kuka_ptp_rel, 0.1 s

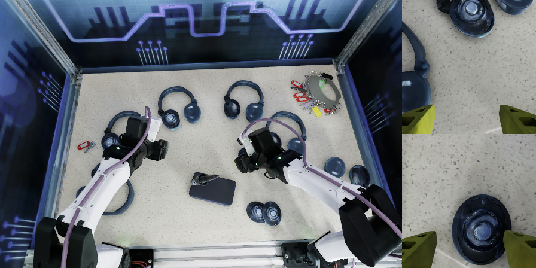R joints 29 95 51 -19 -1 0, 325 -124 40, 39 24 -89, 50 -87 -2, 59. L joints -15 88 58 -29 1 0, 365 202 100, 48 -15 -86, -28 -96 1, 58. Camera 38 42 917, 40 0 -92, -4 -100 -1

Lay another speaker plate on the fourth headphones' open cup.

R: PTP_REL {A1 -0.02, A2 0.49, A3 -0.17, A4 0.41, A5 0.15, A6 0.07}
L: GRIP(59.4)
